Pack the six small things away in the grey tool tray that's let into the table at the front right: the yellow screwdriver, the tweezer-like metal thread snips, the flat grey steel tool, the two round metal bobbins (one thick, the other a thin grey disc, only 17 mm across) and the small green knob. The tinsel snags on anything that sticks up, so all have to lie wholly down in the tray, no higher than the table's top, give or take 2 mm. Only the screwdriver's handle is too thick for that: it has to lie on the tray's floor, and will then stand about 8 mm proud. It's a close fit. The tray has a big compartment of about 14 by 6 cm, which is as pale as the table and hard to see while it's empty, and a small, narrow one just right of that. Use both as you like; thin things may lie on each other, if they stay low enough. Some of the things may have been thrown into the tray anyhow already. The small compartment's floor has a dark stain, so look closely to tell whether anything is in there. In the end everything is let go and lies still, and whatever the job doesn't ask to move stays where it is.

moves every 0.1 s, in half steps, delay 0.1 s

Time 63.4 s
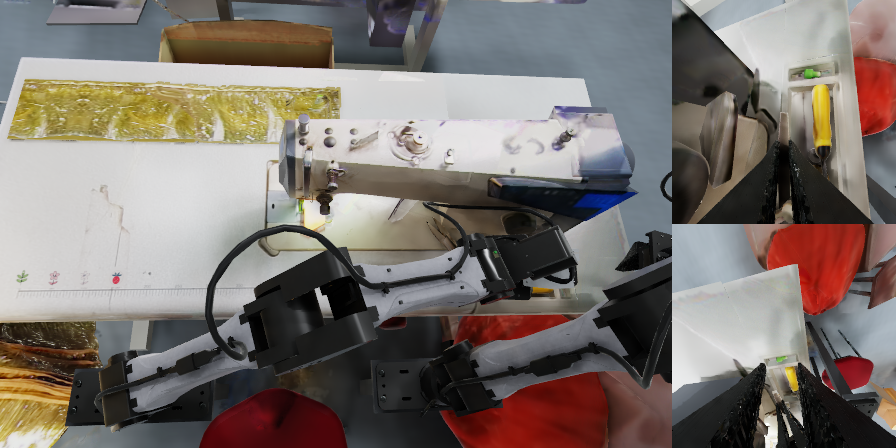C568 R628663294494600504481503402036 L589675304558575531508533406012

R536490484493474487500 L530514484497512491490
R540490485493472487500 L530512484497510491490
R540490485493470487500 L529510486497510491490
R536492484493472487500 L529510486497510491490
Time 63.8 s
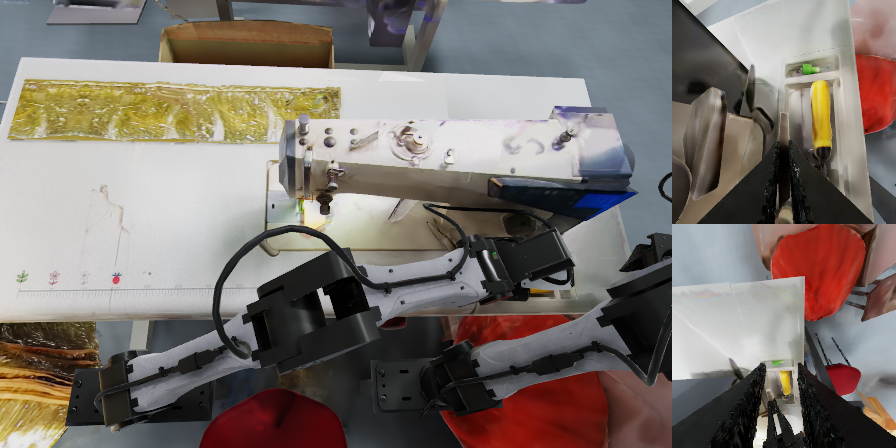C568 R631663294495600503494503400036 L589677304557576531507532406012

R530492484493480487500 L529508486497510489490
R528492486493488489500 L530506484497510489490
R525492487495494490500 L529504486497510489490
R525490487495496490500 L525506487499508491490
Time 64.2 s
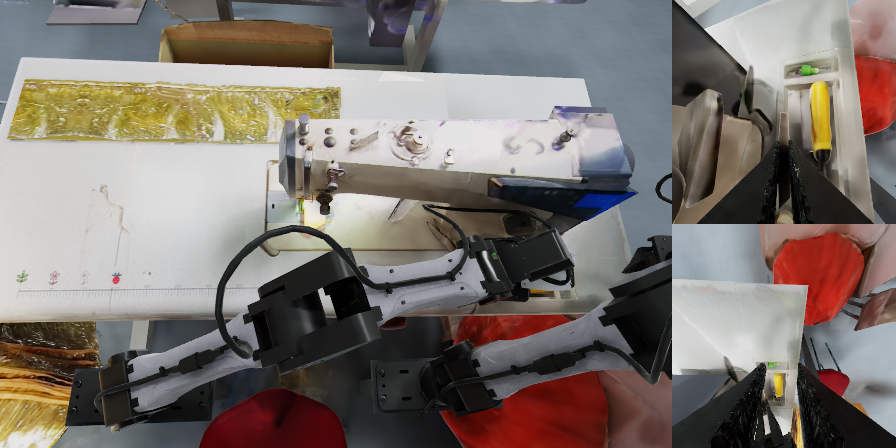C568 R632663293496600503503503400036 L590677304559575530507532405012

R524490489495498490500 L520502489498506493490
R524490489495500490500 L515492492499504496490
R520492489497500491500 L511486497
R513496493498500493500 L506484502
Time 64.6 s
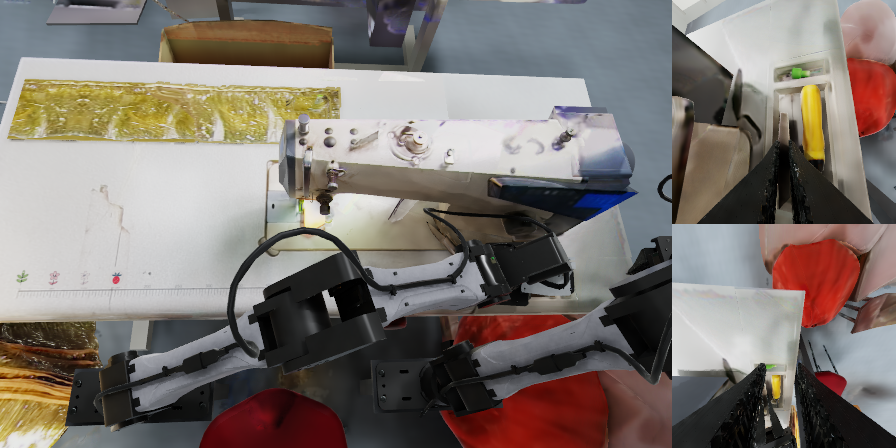C568 R633662292497600502505502400036 L592680302560575527505530405012

R509498497 L499494502
R506498502 L495500503
R505500504 L496500501
R505498504 L496500501
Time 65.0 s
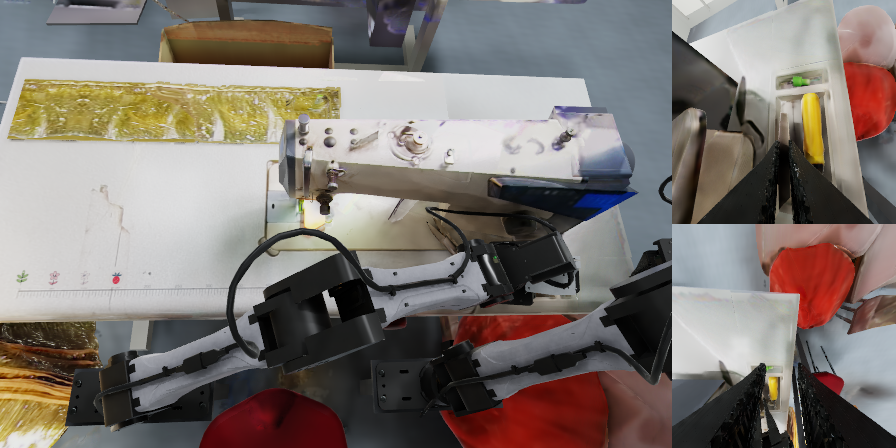C568 R634662291499600500505500400036 L593678302562574527505531405012

R505498504 L496500501
R505498504 L496502501
R503498503 L496500501
L495500503
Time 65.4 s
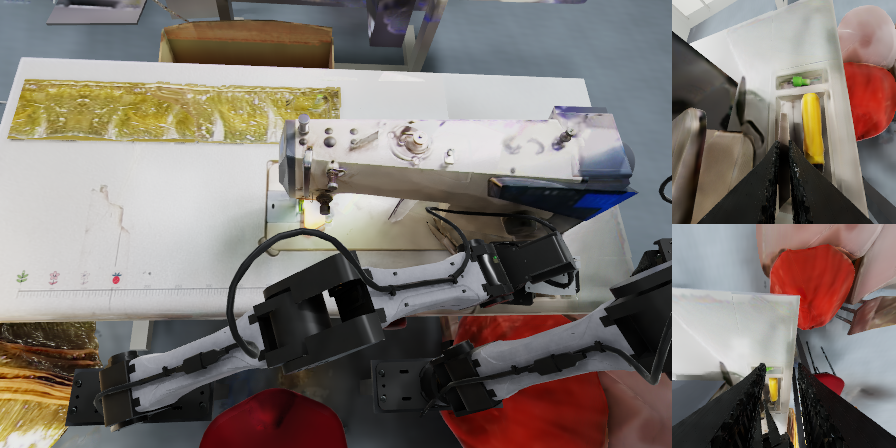C568 R635662291500600500505500400036 L593678302562574527505531405012

L496500501
hold
L496500501
L496502501
L497508501
L500512500
L500514500500500500490
L501518498
L503522497
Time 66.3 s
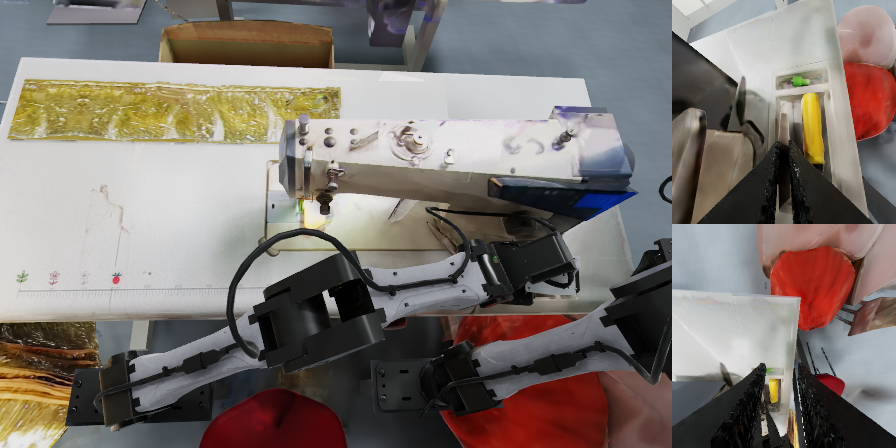C568 R635662291500600500505500400036 L593678302562574527505531405012

L503524499
L503526499
L503528499
L503528499
L503528499
L503528499
L503528499
L501526498
L499520497
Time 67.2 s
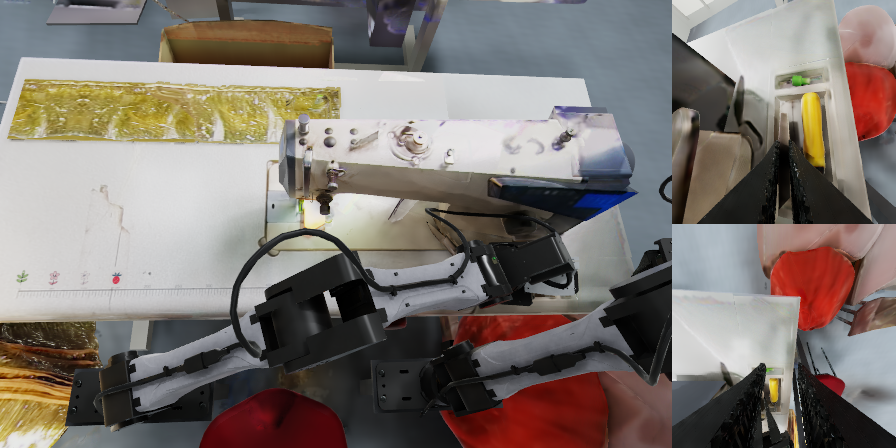C568 R635662291500600500505500400036 L593680302562573527505531405012

L499510497
hold
hold
hold
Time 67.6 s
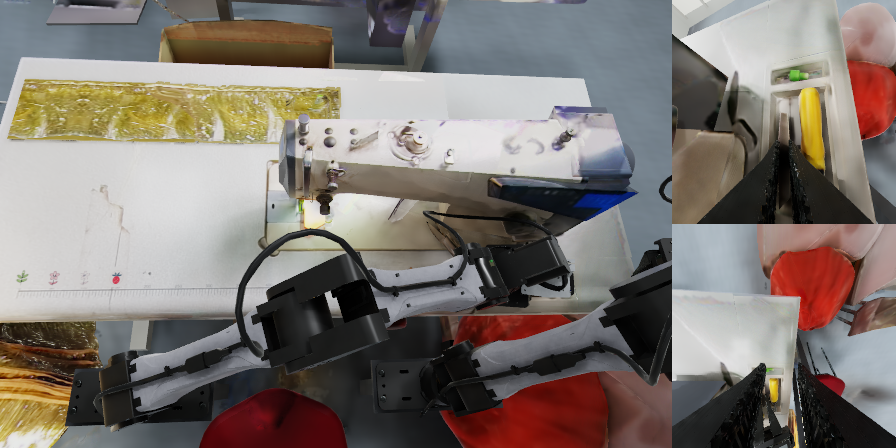C568 R635662291500600500505500400036 L593682302562574527504531405012

hold
hold
L498500499500500500514
hold
hold
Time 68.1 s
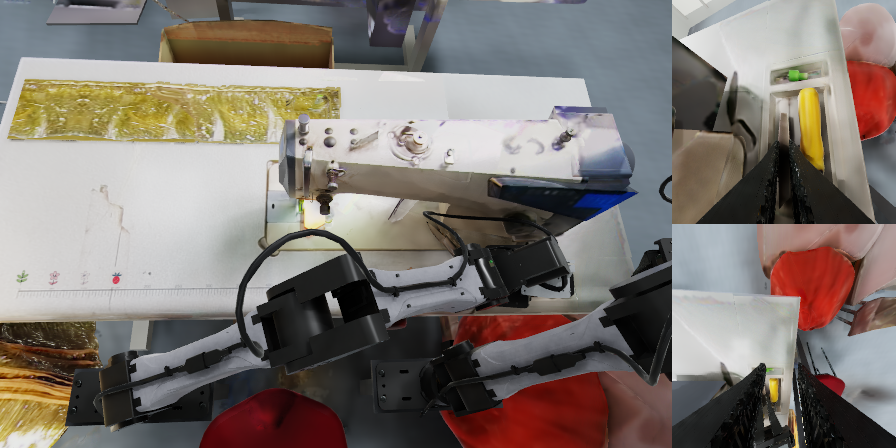C568 R635662291500600500505500400036 L593682302562573527504531405018

L500496500501500498491
L500496500501500498491
L500496500500500500494
L500494500
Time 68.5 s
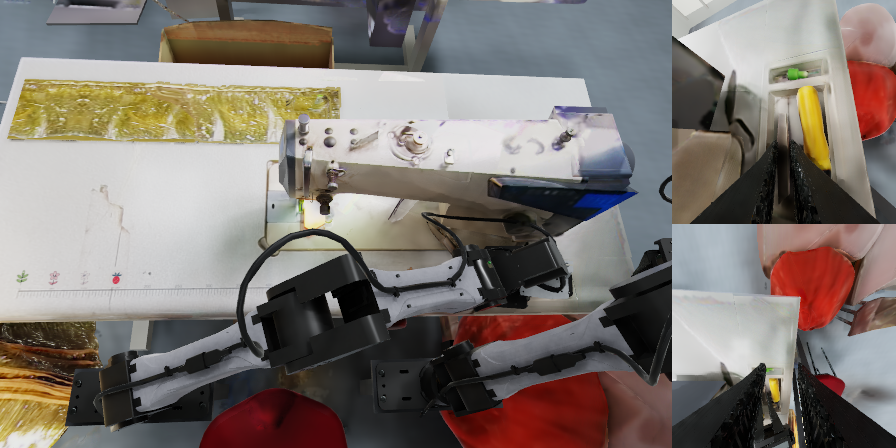C568 R635662291500600500505500400036 L593682302563573527505531405016

L500494500
L500494500
L502478501501500498500
L504462501501500496500
L502448501
L502434501502500494500
L499422502502500494500
L496410501
L480394498499498497510
L464382495498496499510
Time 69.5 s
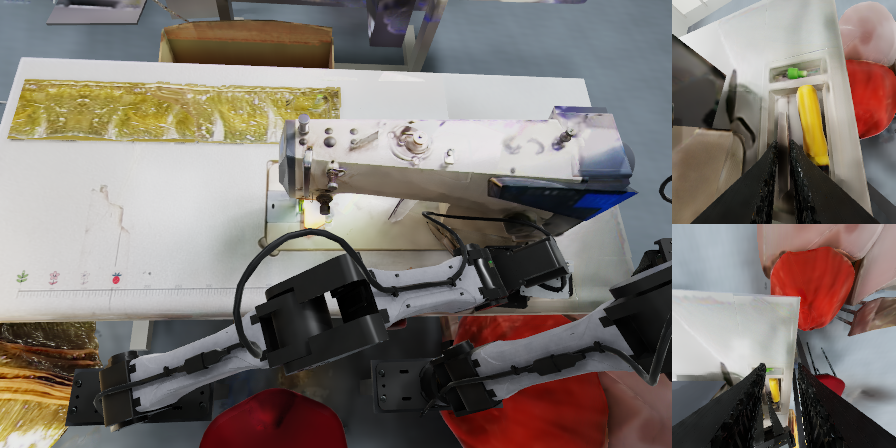C568 R635662291500600500505500400036 L593681301562574526504531405018

L438388491494494505525
L416408488489492507519
L416436488488490511510
R485500500499504502500 L409456490486486512515
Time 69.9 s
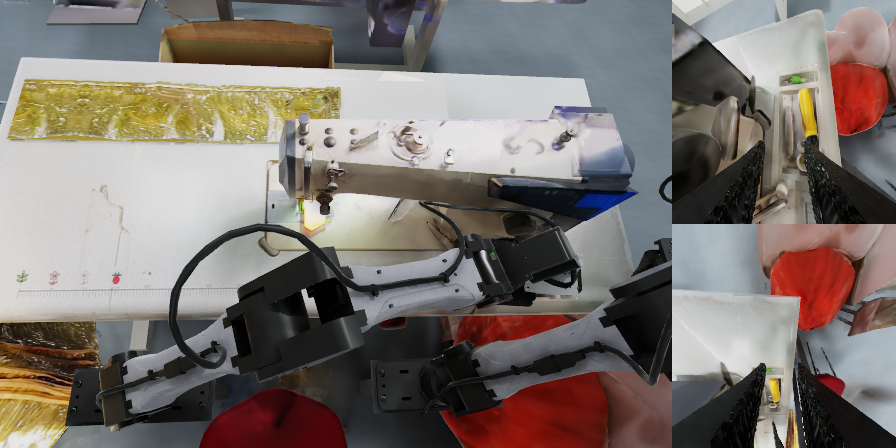C568 R635662291500600500505500400036 L585668299560575526505529404043

R470500501501510504500 L404466491484484512515
R461498503502512507500 L399468494483482514508
R448494505506520508506 L399460500484480510506
R434494511507524511506 L401454503484476505506
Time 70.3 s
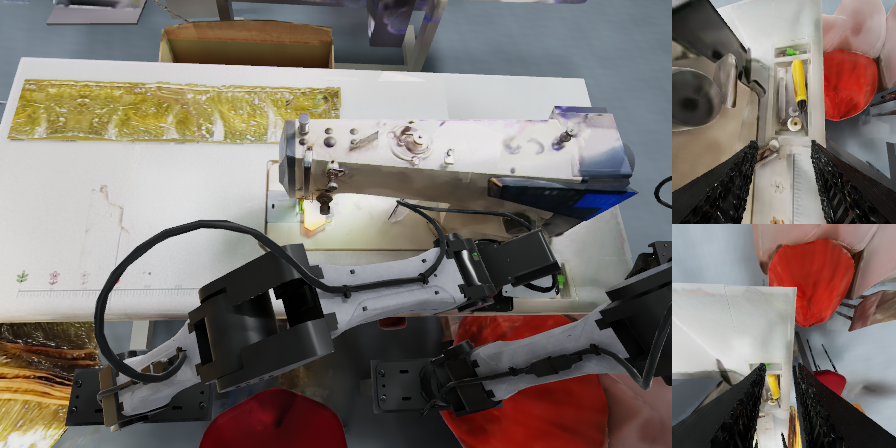C568 R631662290498600500501500400038 L573666296553581524508524403058

R424496514509526511500 L399460500484476505500
R421494524511528512500 L398464498484476505500
R418496527512532514500 L397470495484476505500
R420496528512532514500 L397474493484476505500
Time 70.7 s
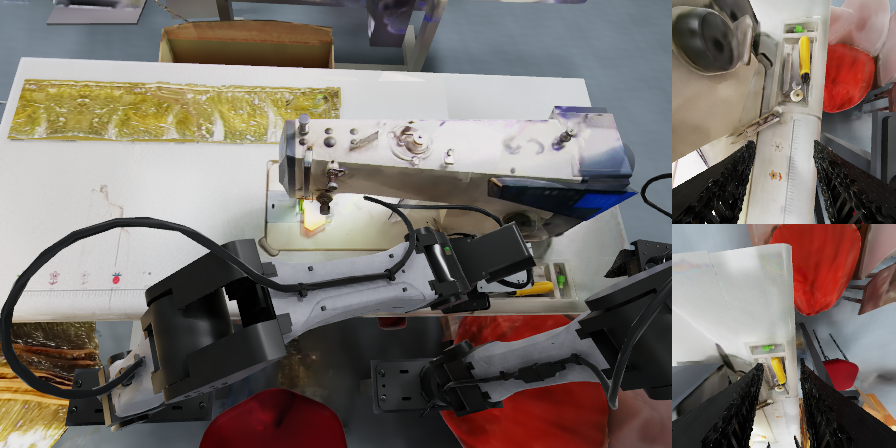C568 R620661290494600503490502401042 L559663295548584524516518403063

R418498529512534514500 L395476493482476503500
R415500530514534515500 L395476493483476501500
R419500531514534515500 L399478489481478500500
R419502531517534514500 L401480488481478500500
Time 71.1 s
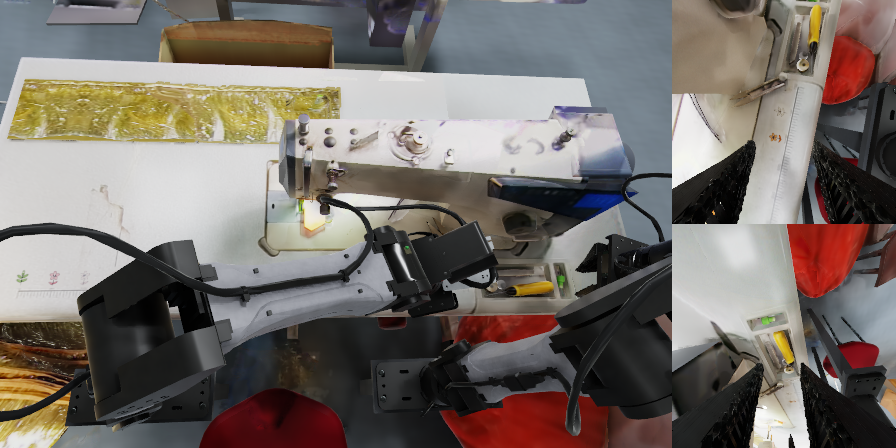C568 R606661292488599508475505403042 L545662294544587523526513404063

R417504531519536514500 L402482484481478500500
R423504526517534514500 L409488484481480500500
R423504526518534516500 L419490483483482501500
R422506528520536517500 L429492486484484499500
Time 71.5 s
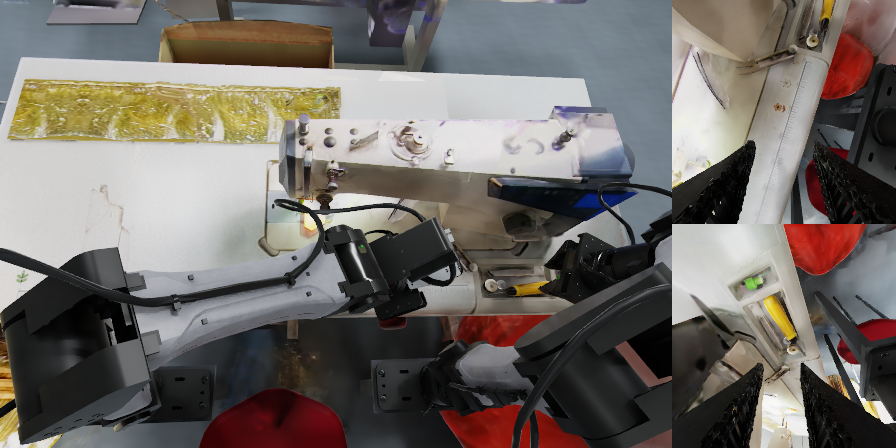C568 R594661293485598515463508408042 L533660292542588522534507406063

R431508527518530516500 L439494487485488500500
R428506530522532517500 L455494490489490501500
R429508534525536520500 L471490491491494501500
R445506529522528517500 L480492492494496500500
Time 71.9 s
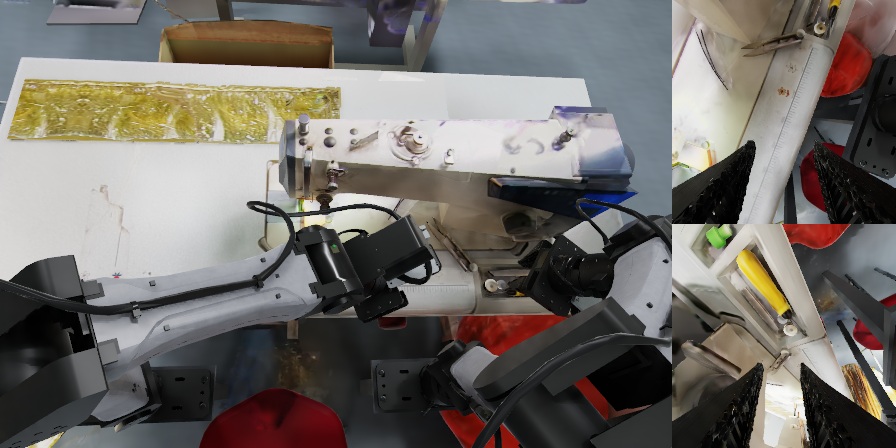C568 R581663295482595526448513416042 L526660291541589521539503408063

R450504539523530520500 L481492492494496500500
R451504550527532521500 L481492492494496500500
R444508558531534522500 L481490492494498500500
R451506562533534523500 L483492495
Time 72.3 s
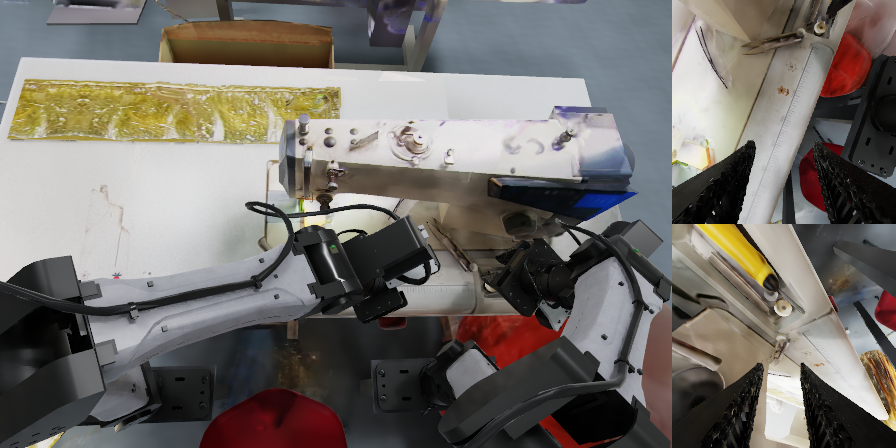C568 R571665298480591537436516425042 L525660291541589520540502408063

R473498559528528517500 L486496498
R486500558524526516500 L492502498
R490502553523522513500 L496504499
R490504547520518510500
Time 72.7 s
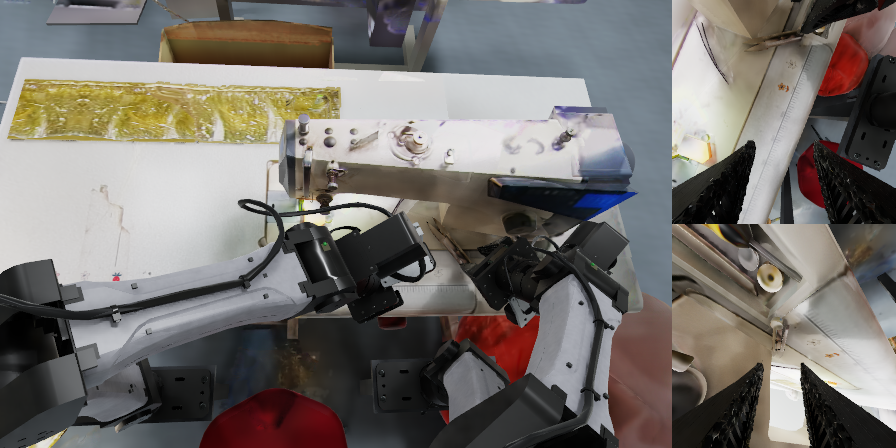C568 R566668303479585549425519436042 L523659290541589519541501409063

R494504540519512508500
R499502535515508505500
R501504530513506504500
R498506527511502505500
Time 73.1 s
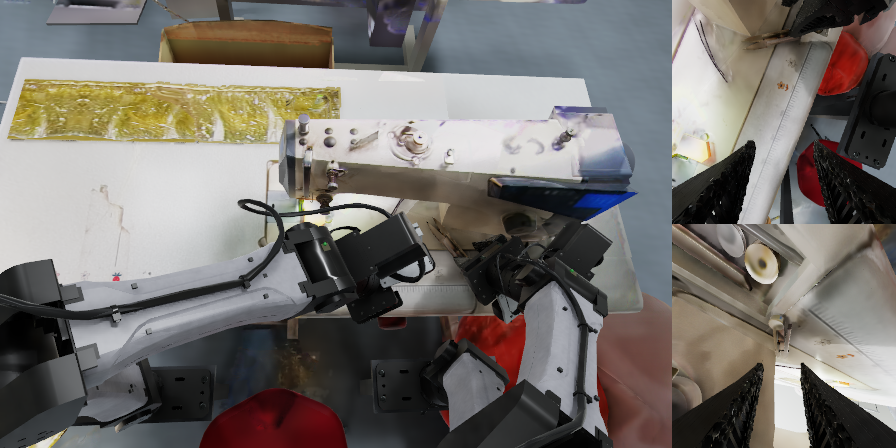C568 R565670306481582554421520442042 L523659290540590518541500409063

R497508522509500505500
R496512520507498504500
R495510517507498504500
R493506515507498504500
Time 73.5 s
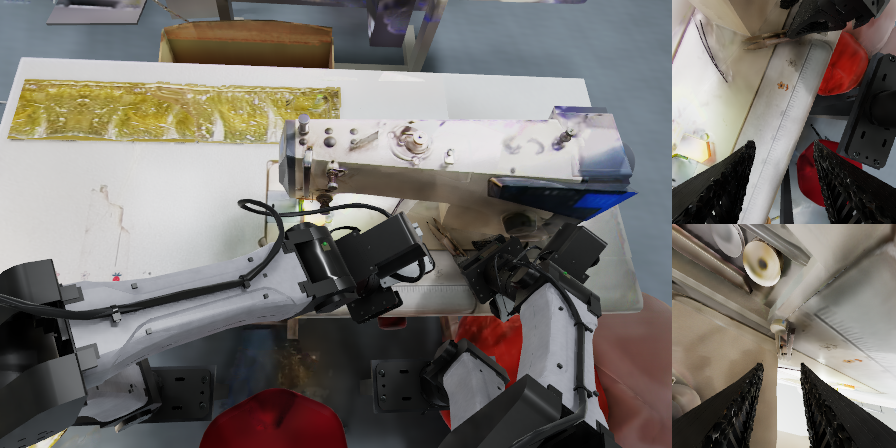C568 R565672307482581556420521444042 L523659290540590518541500409063

R495500515507498504500
R495498515505498504500
R495496515505498506500
R493498515505498506500
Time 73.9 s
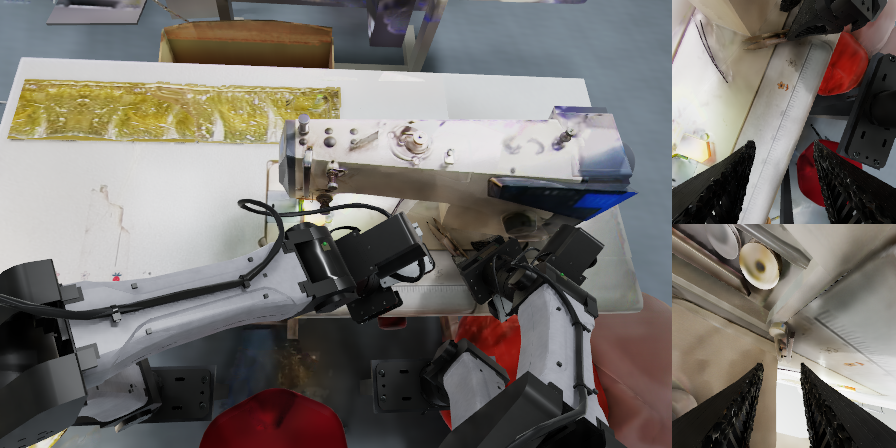C568 R565673307482581556420521444042 L523659290540590518541500409063

R494498513505498504500
R497496510
R498498506
hold
